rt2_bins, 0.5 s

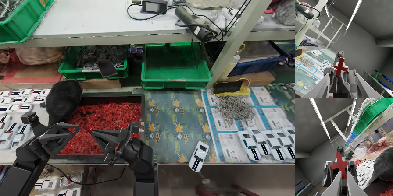R 582 -106 269, 36 84 40, 81 -7 -58, 7. L 583 -41 281, 18 -92 36, -82 6 57, 36. Camera 484 -276 634, 52 3 -85, 0 -100 -4

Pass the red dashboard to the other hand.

0 128 128 126 128 128 128 255 128 127 128 127 128 128 159
